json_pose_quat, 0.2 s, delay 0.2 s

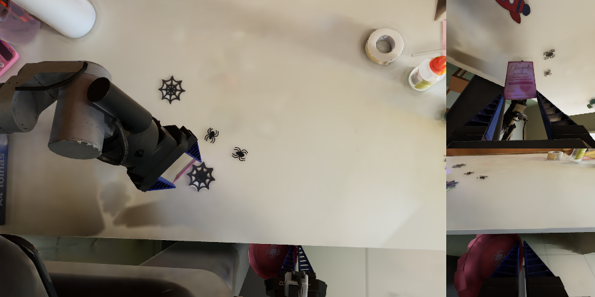R 25 -242 -48, 85 1 -53, 1 -100 0, 11. L 186 -24 102, -25 -25 -94, 71 -71 0, 70. Camera 176 -210 842, 7 15 -99, 1 -99 -15
{"right": {"position": [0.025, -0.242, -0.048], "rotation": [0.002, -0.876, -0.002, -0.483], "gripper": 0.011}, "left": {"position": [0.186, -0.024, 0.102], "rotation": [0.067, 0.909, 0.377, -0.167], "gripper": 0.070}}

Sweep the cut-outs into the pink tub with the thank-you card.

{"right": {"rotation": [0.002, -0.875, -0.002, -0.484], "gripper": 0.000}, "left": {"position": [0.203, -0.006, 0.087], "rotation": [0.065, 0.907, 0.382, -0.167], "gripper": 0.030}}
